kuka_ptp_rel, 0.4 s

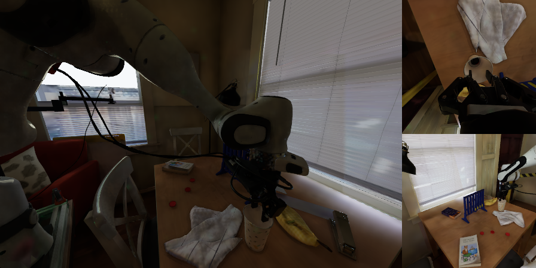R joints -31 37 -9 -95 8 133 -10, 543 -426 125, 1 0 -100, 54 84 0, 46. Camera 196 -511 453, 69 69 -24, 71 -71 0

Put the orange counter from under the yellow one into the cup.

PTP_REL {A1 4.08, A2 -6.34, A3 -0.18, A4 -7.40, A5 -1.15, A6 0.96, A7 4.03}
GRIP(45.6)
